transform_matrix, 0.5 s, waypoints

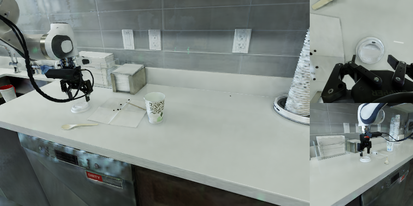R 618 259 42, -2 -1 -100, -38 93 0, 87. Camera 166 -535 444, 71 53 -46, 58 -81 -5
matrix: -0.925 -0.378 -0.019 0.618 -0.378 0.926 -0.008 0.259 0.021 0.000 -1.000 0.042; gripper: 0.087

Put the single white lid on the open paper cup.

matrix: -0.922 -0.387 -0.002 0.613 -0.387 0.922 0.006 0.258 0.000 0.006 -1.000 0.013
